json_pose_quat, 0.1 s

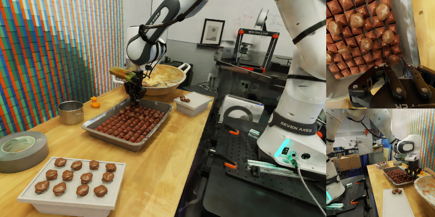R 635 -30 41, 0 -2 -100, 97 -23 1, 22. Camera 194 665 417, 34 -83 -44, -90 -42 11
{"arm": {"position": [0.635, -0.030, 0.041], "rotation": [0.008, 0.785, 0.620, -0.005], "gripper": 0.022}}

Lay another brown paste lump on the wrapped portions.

{"arm": {"position": [0.637, -0.026, 0.041], "rotation": [-0.002, 0.786, 0.618, 0.000]}}
